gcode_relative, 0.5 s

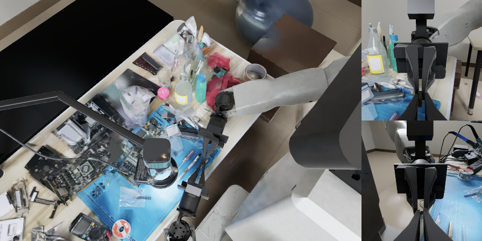R 299 -60 105, -34 93 -9, 94 35 0, 4. L 289 -38 100, 35 -93 8, -94 -35 0, 8. Camera 186 186 941, 28 -32 -90, -75 -66 0

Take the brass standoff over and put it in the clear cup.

T1 G91 G1 X20.7 Y-13.6 Z5.4 A-3.4 B-0.8 C-0.5 S0.8
T2 G91 G1 X-9.7 Y23.8 Z-2.4 A-0.1 B0.3 C1.0 S16.8
